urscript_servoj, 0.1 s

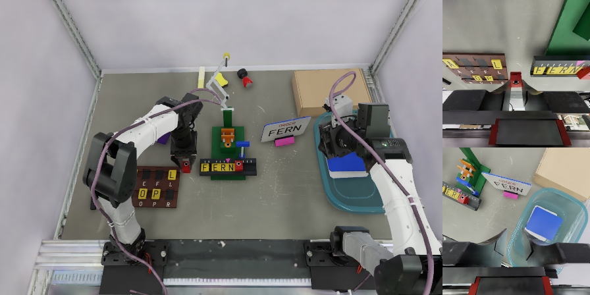R joints -1 59 57 -45 -18 -19, 272 -265 200, 64 31 -71, 44 -90 0, 39. L joints -26 105 80 -65 0 -26, 268 159 80, -1 0 -100, 1 -100 0, 25. Camera -167 8 959, 49 4 -87, 1 -100 -4
servoj([-0.0105, 1.0228, 0.9864, -0.7835, -0.3177, -0.3340]) # right
rq_move(146) # right
servoj([-0.4547, 1.8396, 1.3949, -1.1291, -0.0035, -0.4620]) # left
rq_move(186) # left

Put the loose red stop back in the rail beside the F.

rq_move(144) # right
servoj([-0.4779, 1.8869, 1.4003, -1.0659, -0.0020, -0.4789]) # left
rq_move(216) # left
